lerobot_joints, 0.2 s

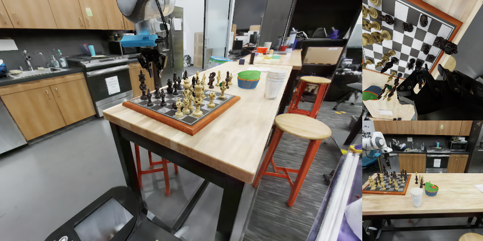R joints 13 40 -12 -69 -2 113 66, 760 30 113, 6 -16 -99, 88 48 -2, 39. Camera 156 423 273, 65 -58 -49, -68 -74 -2
{"j1.pos": 13.4, "j2.pos": 39.5, "j3.pos": -12.4, "j4.pos": -69.4, "j5.pos": -2.0, "j6.pos": 113.3, "j7.pos": 66.1, "grip.pos": 44}

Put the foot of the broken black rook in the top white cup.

{"j1.pos": 13.7, "j2.pos": 39.6, "j3.pos": -12.5, "j4.pos": -69.7, "j5.pos": -1.7, "j6.pos": 114.5, "j7.pos": 66.4, "grip.pos": 44}
